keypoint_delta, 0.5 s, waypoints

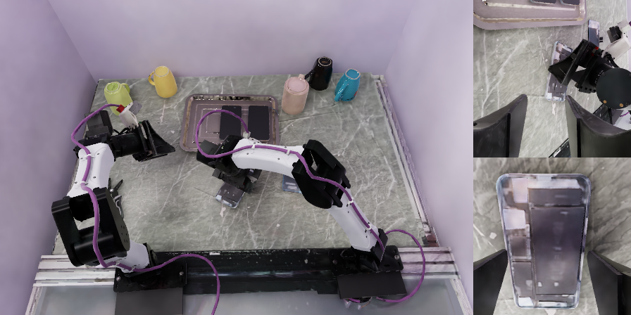R -13 947 463, 19 91 36, 88 0 -47, 84. L -218 798 498, 67 51 54, 68 -71 -17, 41. Camera 965, -1 86 51, 100 2 0

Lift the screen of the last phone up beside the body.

R496440500465480519472515517 L538469514487501516491493513
